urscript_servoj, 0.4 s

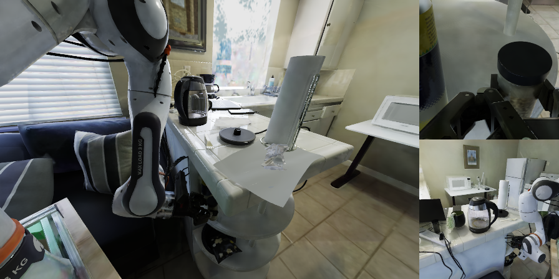R joints 9 51 -2 -143 -136 103 7, 435 -126 -255, 69 -61 -38, -64 -77 7, 44. Camera 117 -315 227, 75 51 -43, 57 -82 3
servoj([0.1510, 0.8900, -0.0392, -2.4993, -2.3694, 1.8057, 0.1290])
rq_move(128)

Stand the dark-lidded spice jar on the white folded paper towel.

servoj([0.2485, 0.8973, 0.0625, -2.5575, -2.2234, 1.6828, 0.0811])
rq_move(246)
